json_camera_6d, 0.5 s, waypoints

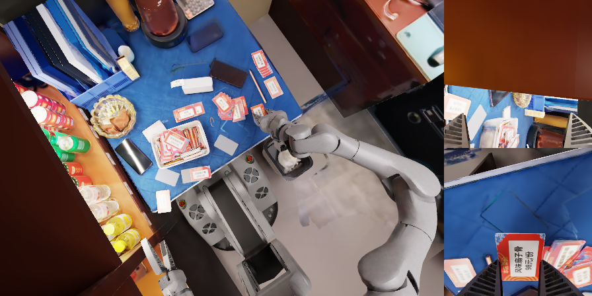R 163 -144 1025, -20 -38 90, -94 34 -7, 46. L -231 324 832, -52 -72 45, -23 -40 -89, 119. Camera 1080, 0 -9 -100
{"right": {"position": [0.163, -0.144, 1.025], "rotation": [0.287, 0.860, 0.423, -0.936, 0.345, -0.066], "gripper": 0.046}, "left": {"position": [-0.231, 0.324, 0.832], "rotation": [-0.824, 0.565, -0.040, -0.228, -0.396, -0.890], "gripper": 0.119}}

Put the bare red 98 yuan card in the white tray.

{"right": {"position": [-0.020, -0.087, 0.966], "rotation": [0.384, 0.805, 0.452, -0.853, 0.497, -0.159], "gripper": 0.042}, "left": {"position": [-0.231, 0.324, 0.832], "rotation": [-0.824, 0.565, -0.040, -0.228, -0.396, -0.890], "gripper": 0.119}}
